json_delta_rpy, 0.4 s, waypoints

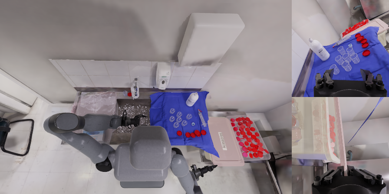R -45 -749 232, 30 -95 -4, -6 -6 100, 10. L 291 -43 628, 18 -86 -48, -88 7 -46, 68. Camera -20 -11 1637, 47 -2 -88, 0 -100 2

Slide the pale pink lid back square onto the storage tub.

{"right": {"position": {"x": 13.5, "y": 6.2, "z": 0.5}, "rotation": {"roll": -0.1, "pitch": -0.2, "yaw": 1.0}, "grip": 0.00}, "left": {"position": {"x": -0.2, "y": -0.1, "z": -0.1}, "grip": 0.77}}
